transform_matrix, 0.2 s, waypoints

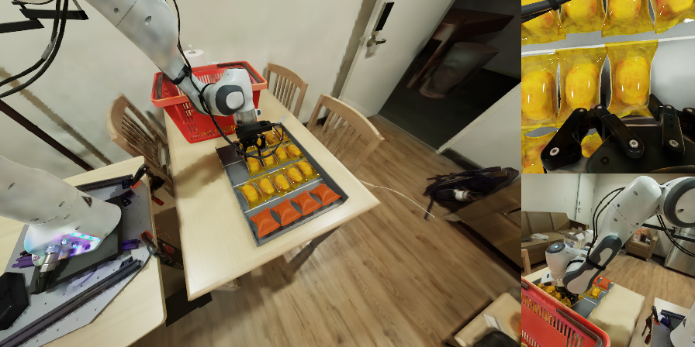R 589 31 43, -2 -32 -95, -99 15 -3, 63. Camera 385 -421 575, 29 53 -80, 88 -48 -1
matrix: -0.152 -0.988 -0.020 0.589 -0.936 0.150 -0.319 0.031 0.318 -0.030 -0.948 0.043; gripper: 0.063

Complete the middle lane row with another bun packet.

matrix: -0.186 -0.982 -0.023 0.574 -0.935 0.184 -0.303 0.060 0.302 -0.035 -0.953 0.130; gripper: 0.087
